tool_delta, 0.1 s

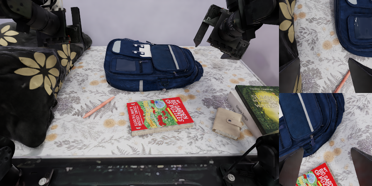R 231 234 497, 12 55 83, 90 29 -32, 87. L -227 237 528, 12 55 82, 99 -12 -6, 87. Camera 437, 1 65 76, 100 -1 0

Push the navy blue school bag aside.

L513507532480506526500
